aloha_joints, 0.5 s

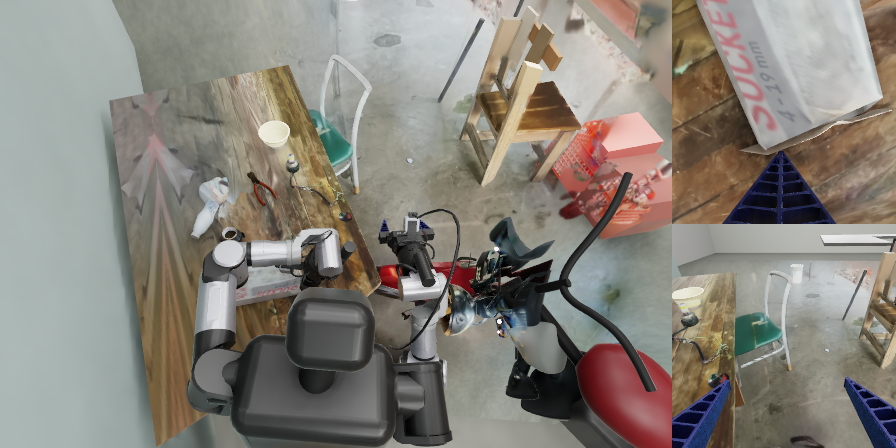R joints -24 -14 -8 -130 -17 70 -87, 534 -221 191, 96 14 -25, 15 -99 0, 103. L joints -91 33 -75 -91 82 100 -74, 356 80 25, 3 33 -94, 99 -10 -1, 0. Camera -119 -34 1185, 53 2 -85, 6 -100 2
[-1.590, 0.585, -1.309, -1.588, 1.431, 1.748, -1.284, 0.00, -0.411, -0.248, -0.146, -2.275, -0.290, 1.227, -1.524, 1.00]

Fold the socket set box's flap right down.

[-1.734, 0.618, -1.358, -1.435, 1.608, 1.763, -1.354, 0.00, -0.411, -0.248, -0.146, -2.275, -0.290, 1.227, -1.524, 1.00]
